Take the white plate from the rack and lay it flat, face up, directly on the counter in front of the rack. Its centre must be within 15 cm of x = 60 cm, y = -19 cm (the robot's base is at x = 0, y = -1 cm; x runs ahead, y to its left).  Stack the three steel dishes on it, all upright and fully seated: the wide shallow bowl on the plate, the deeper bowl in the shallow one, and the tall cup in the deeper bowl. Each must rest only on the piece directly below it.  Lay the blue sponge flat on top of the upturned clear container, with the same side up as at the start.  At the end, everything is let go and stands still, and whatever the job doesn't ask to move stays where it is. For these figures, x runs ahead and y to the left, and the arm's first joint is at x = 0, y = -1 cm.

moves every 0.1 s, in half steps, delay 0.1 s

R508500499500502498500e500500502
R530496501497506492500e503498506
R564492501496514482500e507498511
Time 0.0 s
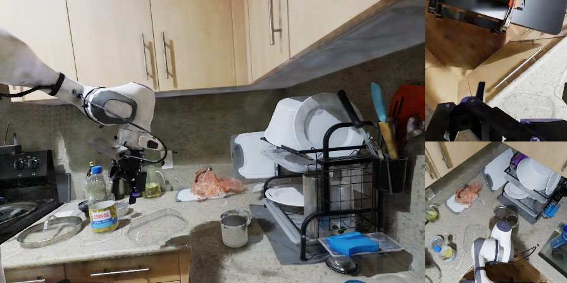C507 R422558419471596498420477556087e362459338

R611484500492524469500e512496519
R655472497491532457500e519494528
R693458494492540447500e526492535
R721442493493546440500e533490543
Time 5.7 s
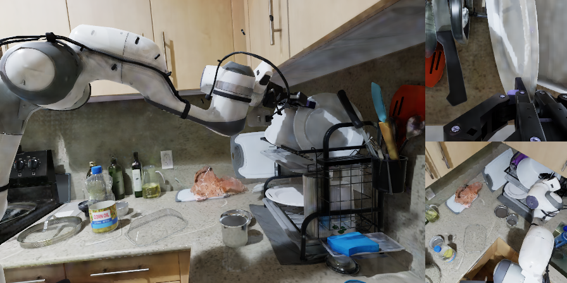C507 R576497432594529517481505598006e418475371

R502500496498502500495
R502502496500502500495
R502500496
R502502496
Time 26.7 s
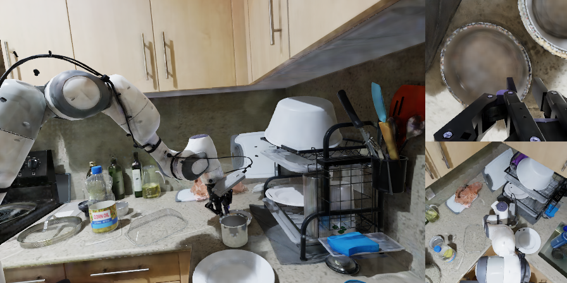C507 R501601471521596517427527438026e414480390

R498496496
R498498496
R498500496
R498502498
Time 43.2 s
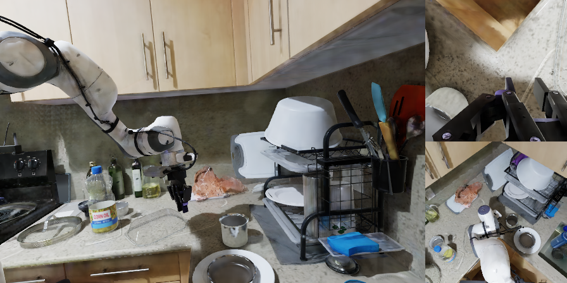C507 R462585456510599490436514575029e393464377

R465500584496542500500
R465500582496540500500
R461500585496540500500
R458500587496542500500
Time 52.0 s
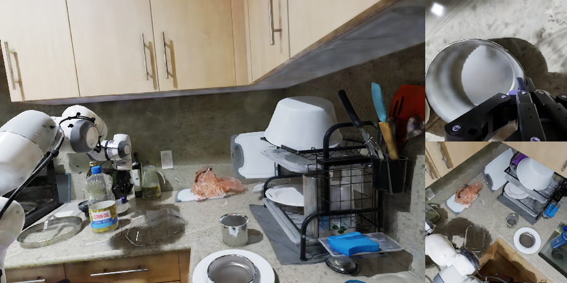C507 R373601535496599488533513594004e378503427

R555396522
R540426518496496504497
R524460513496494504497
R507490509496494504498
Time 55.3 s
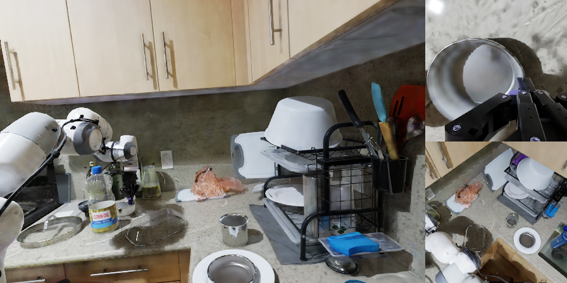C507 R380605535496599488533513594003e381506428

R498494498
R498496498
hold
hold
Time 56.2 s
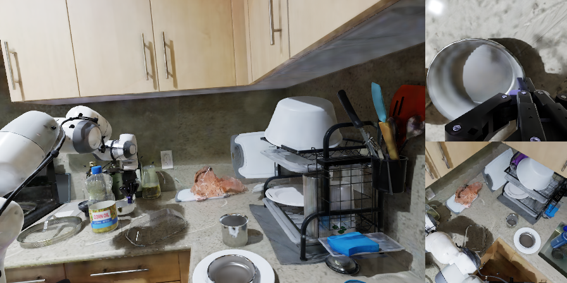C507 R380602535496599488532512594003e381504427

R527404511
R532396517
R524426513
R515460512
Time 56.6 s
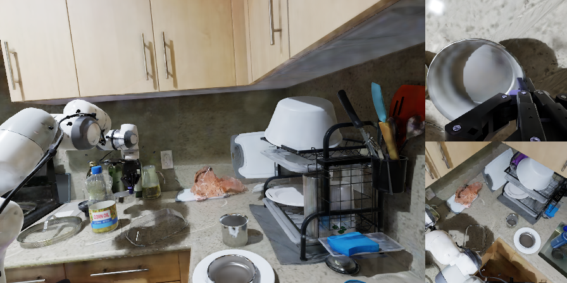C507 R384589536496599489532512594003e381502425

R507488509
R503504506
R503506506
R503506508
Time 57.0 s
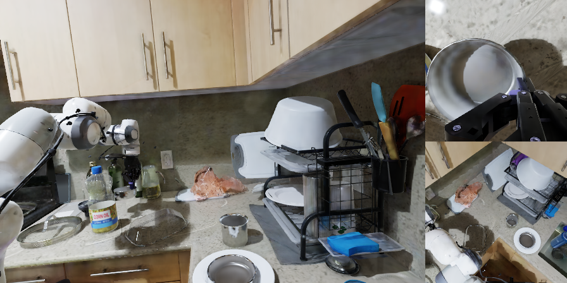C507 R385585536496599488532512594003e381501425

R503504512
R502498516
R502492516
R501488512
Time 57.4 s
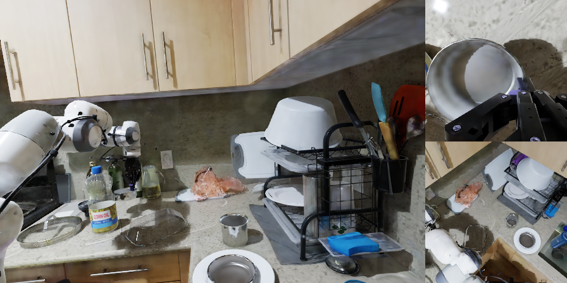C507 R385587536495599486532514594003e381504426

R501488506
R500492502
hold
hold
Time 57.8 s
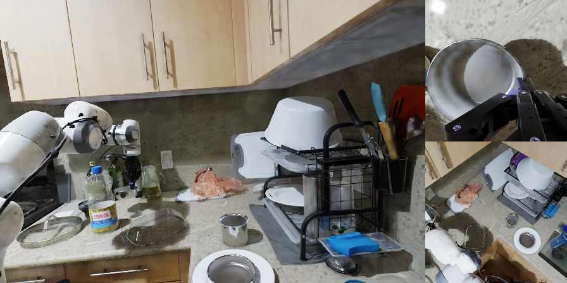C507 R385585538495599488532513594003e381505427

R502502496
R502502496
R502502496
hold
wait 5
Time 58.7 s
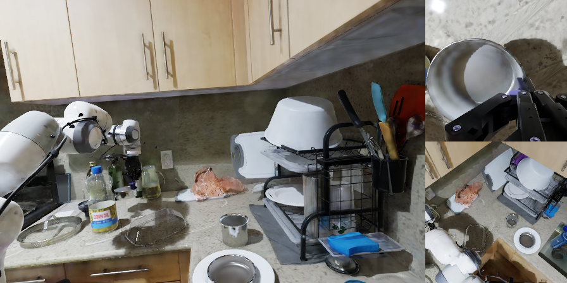C507 R385586538496599487532513594003e381505427

hold
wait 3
R529494493
R557490484504498500498
R570488480
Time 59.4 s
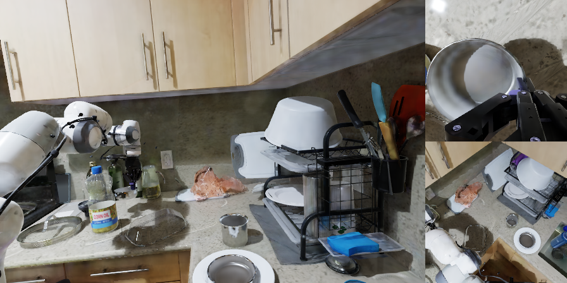C507 R386586537496599487532513594003e382504427

R581486471504494500498
R584484462504492500498
R584486458504490500498
R562488465502492500498
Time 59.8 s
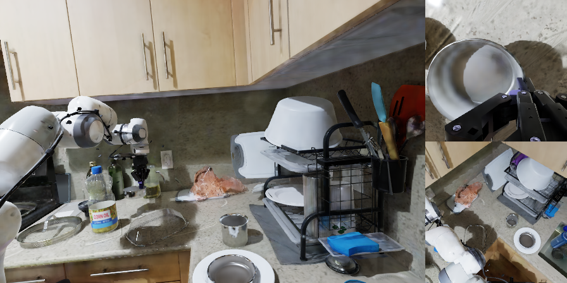C507 R399584534497599489530511595003e386499423

R560490459502488500498
R559490455504486500498
R567492450504484500498
R553492456504486500498
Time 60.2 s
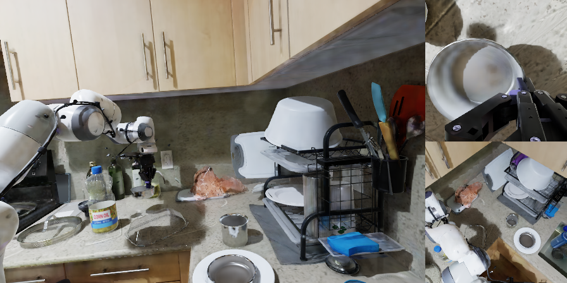C507 R410583528498599490526511596003e389494419

R555490450502484500498
R554492444504480500498
R559492437504476500498
R548492448504480500498
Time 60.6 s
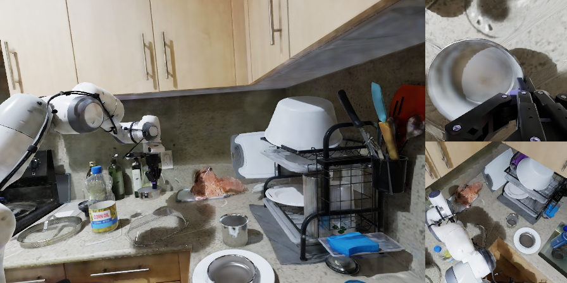C507 R419582521498600490518510598003e392488414

R548492442504478500498
R545492439504476498498
R550494430504472498498
R538494443502476498498
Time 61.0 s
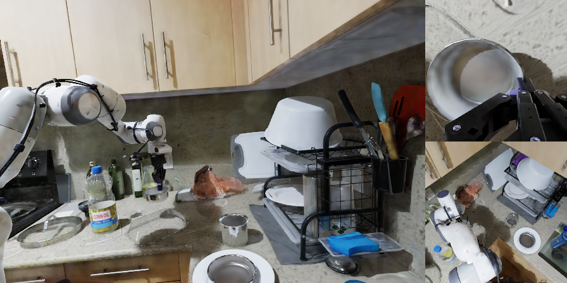C507 R428582513498600491508509599003e394483408

R541492439502474498498
R543492435504472498498
R548492428504468498498
R540492441504474496498
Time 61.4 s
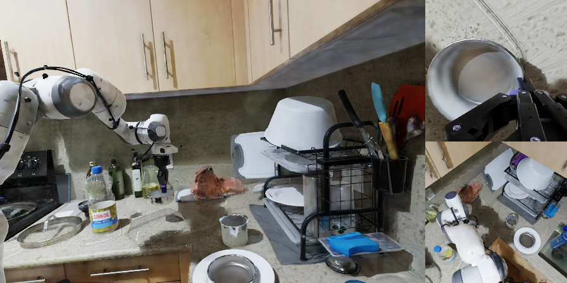C507 R435582503499600492497508600003e395478402

R539492437504472496498
R539492435504468496498
R544494427504464496498
R536492442504472496498
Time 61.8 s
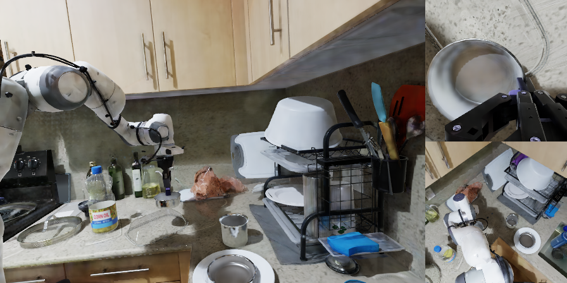C507 R441582493499600492484507598003e396473396

R535492438504470496498
R535490434504466496498
R540492425504462496498
R532490444502470496498
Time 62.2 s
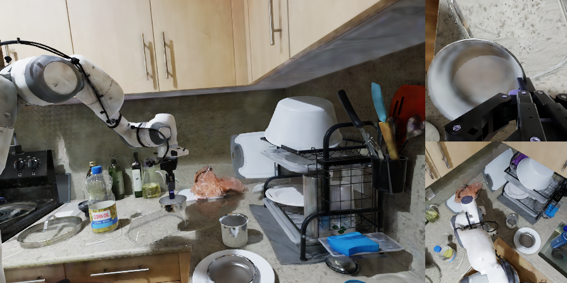C507 R447582483500600493471506595003e395470389

R529490440502470496498
R529490438503466494498
R532492430503462494498
R535492422503458494498
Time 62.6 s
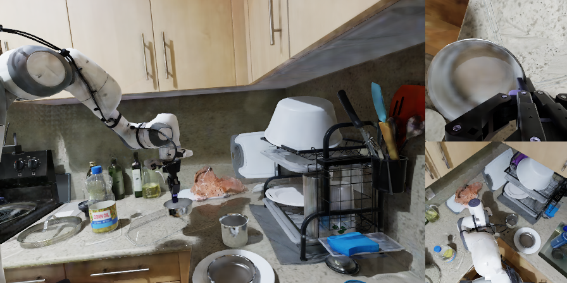C507 R452583472501600494457506590003e394467383

R537490415501456494498
R533488420501458494498
R533488420501458494498
R533488422503456494498
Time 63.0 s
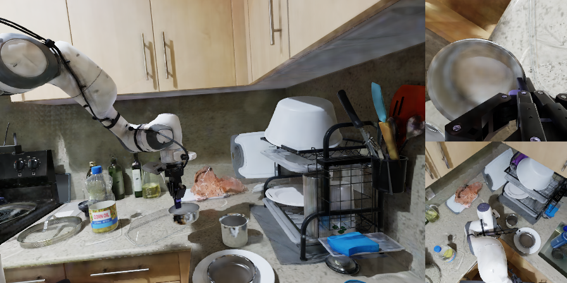C507 R457583458502600494442506581003e392463377

R534488424503458494498
R534490424503458494498
R536490424504456496498
R534490430502458496498
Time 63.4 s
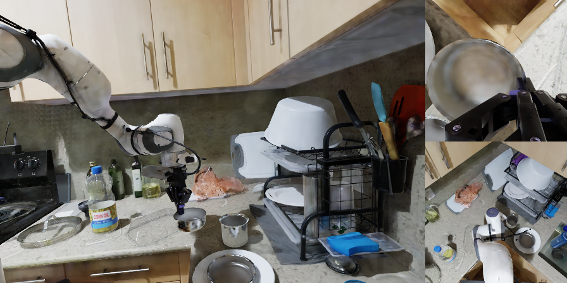C507 R462584445503600495427506568003e389461370

R538492429504458496498
R541494431504456496498
R541496435504458496498
R543496435503458494498
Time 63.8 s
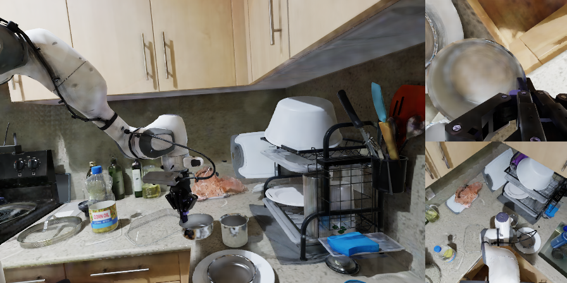C507 R467585431504600496415505553003e387460366

R547498434503458494498
R545498439503458494498
R549500436504458496498
R551502436504456496498
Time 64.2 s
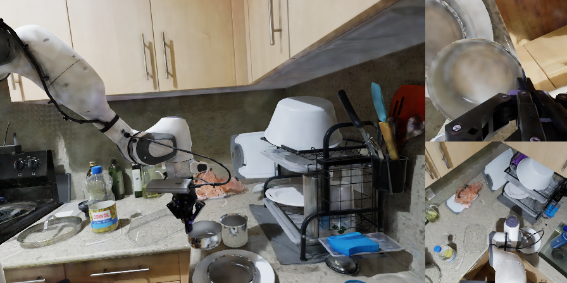C507 R472587419505600498407505536003e386459362

R552502442503458494498
R556504441503460494498
R554504448501462494498
R551504456501464494498
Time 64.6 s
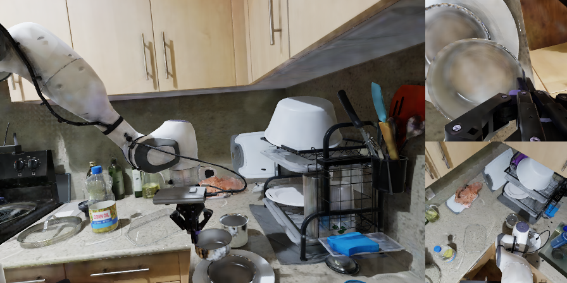C507 R478589406505600500402505517003e387459360

R549504466501468494498
R541502485502476496498
R539502492502480496498
R540502496502482496498
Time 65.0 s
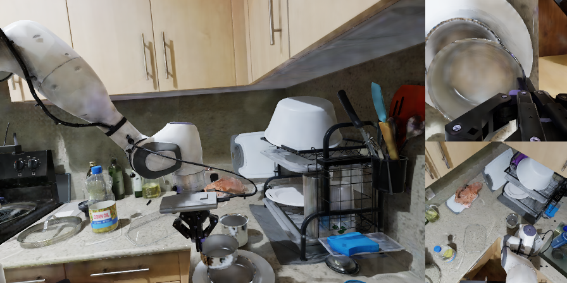C507 R481590400505600501400505506003e388459359

R542502495501482494498
R542502493499484494498
R540502496499486494498
R540502497499486494498
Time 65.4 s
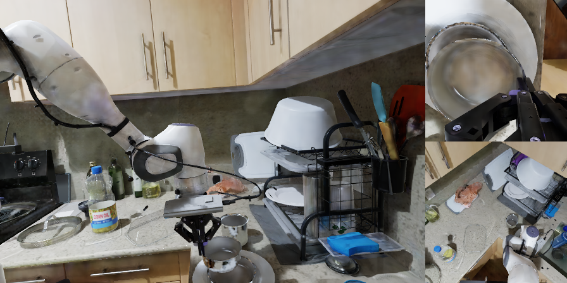C507 R483591397505600502400505500003e389459359

R540502497499486494498
R540502497500486496498
R536500502500490496498
R535498508500492496498
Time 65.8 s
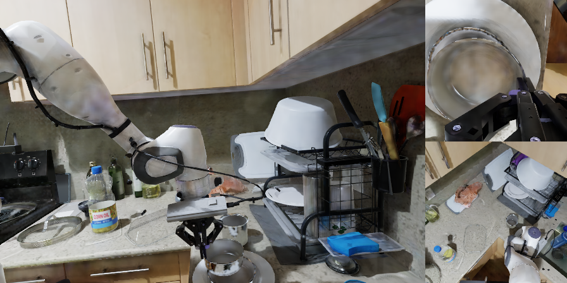C507 R484592395505600502400505496003e390460359

R534494512499494494498
R534494514499494494498
R534494514499494494498
R534494514500494496498
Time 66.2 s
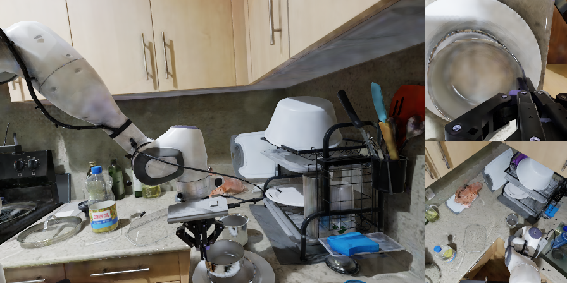C507 R484592394505600502400506496003e390460359

R530496513500494496498
R523498511
R513500507
R506500503
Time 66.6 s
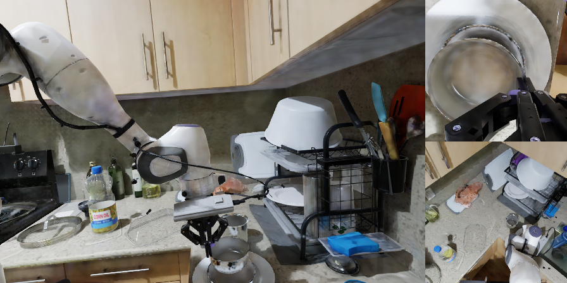C507 R488591396507600502401507493003e391460360

hold
hold
R496498498
R496498498
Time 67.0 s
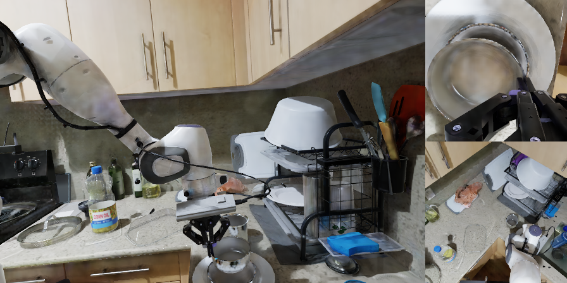C507 R489592396507600502401508493003e392461361

R496498498
R496498498
R496498498
R496498498
R496498498
R496498498
R496498498
R496498498
R496498498
R496498498
R496498498
R496516498
R496536498
R498546500
R502554502
R506556503
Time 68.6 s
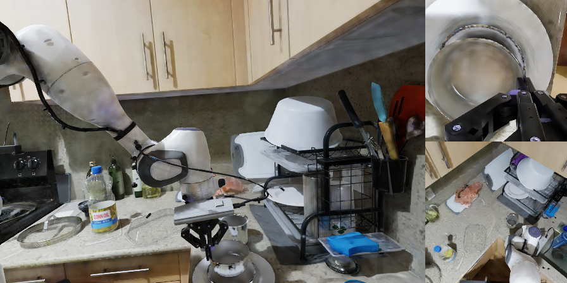C507 R487594395507600502401507493003e393461361

R509556505
R511542505
R511530505
R511518505
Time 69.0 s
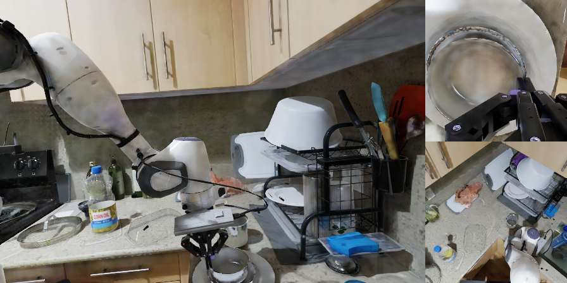C507 R487600395507600502401507493003e396462363

R511512505
R511510507502502500520
R509510505502502500520
R508510503500500500518
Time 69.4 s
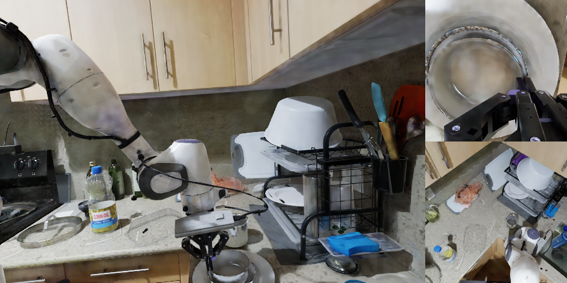C507 R487601395507600502401508493009e397462363

R506508503500500500509
R506504501
R504502502
hold
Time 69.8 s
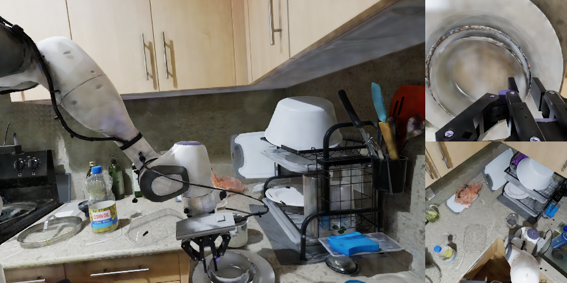C507 R488602396508600503401508493023e398463364

hold
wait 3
R498480500
R496462500
R499440512498500502508
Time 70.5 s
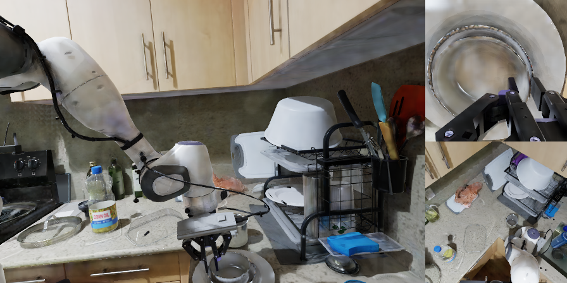C507 R489602396508600503401508493023e398463364

R500420522498500502508
R498432518498500502506
R493452509
R488476499
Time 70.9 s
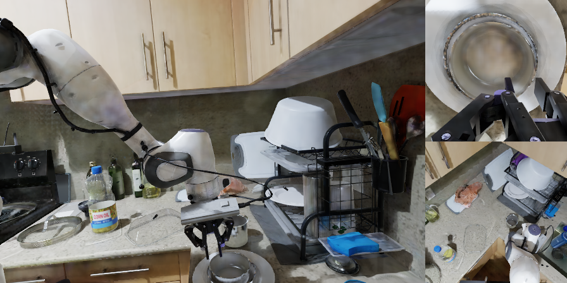C507 R491594399508600504401508492031e396462363

R485488494
R485492494
R487492493
R489492495
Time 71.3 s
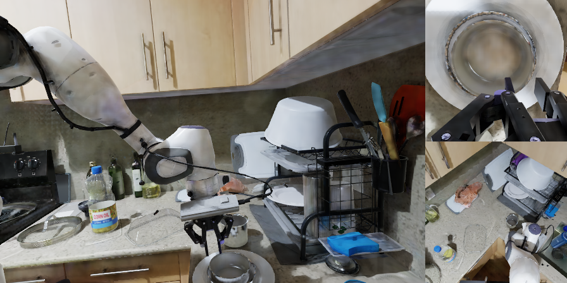C507 R490593399507600504401507492031e395461362

R492492497
R494494499
R496498496
R498502496
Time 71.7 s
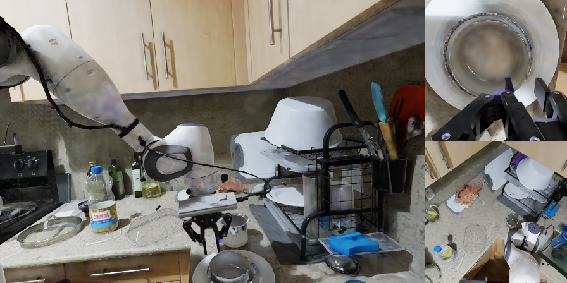C507 R489591399507600502400507493031e394461362

R497504494
R498504496
hold
hold
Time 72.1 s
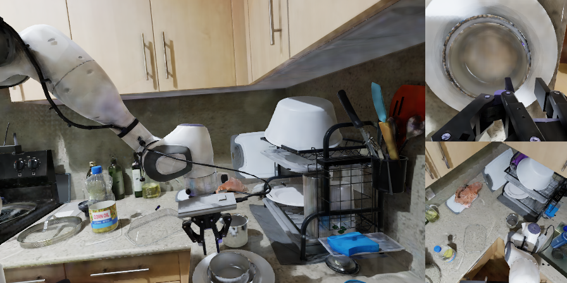C507 R489592399507600502400507493031e393461362

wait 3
R510496515500492498500e505502506
R526490555500470496500e520508520
R547480611500444496500e539518540
R565474666499420494500e559530562
R569480702498408496500e577542578
